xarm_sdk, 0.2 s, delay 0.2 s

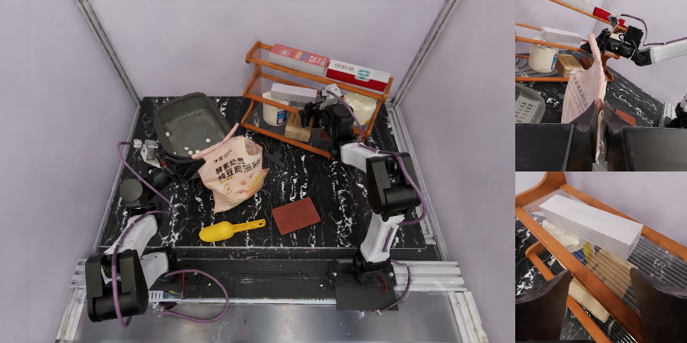R 540 -164 183, 92 38 -11, 38 -93 -3, 70. L 267 192 264, 62 -75 23, -76 -50 40, 5. Camera -174 4 948, 51 2 -86, 1 -100 -2
right.set_servo_cartesian([539.7, -164.3, 183.1, -165.9, -83.7, 8.2])
right.set_gripper_position(703)
left.set_servo_cartesian([266.8, 191.8, 263.9, 60.3, -62.3, 66.2])
left.set_gripper_position(50)

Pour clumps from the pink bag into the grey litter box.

right.set_gripper_position(704)
left.set_servo_cartesian([264.0, 189.3, 266.5, 60.6, -61.4, 64.5])
left.set_gripper_position(0)
